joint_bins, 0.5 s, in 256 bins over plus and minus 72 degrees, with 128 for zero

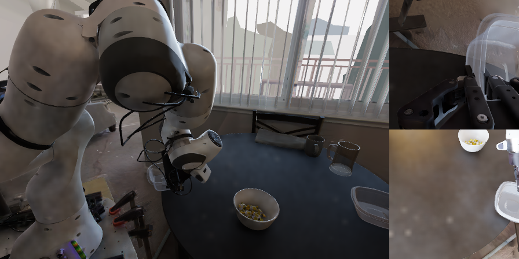R joints 120 -45 -130 -145 -10 151 10, 353 115 55, -29 53 -79, 26 84 47, 12. Camera 75 -506 624, 50 76 -42, 83 -56 -1

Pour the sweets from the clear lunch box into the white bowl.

130 126 126 129 127 129 128 153
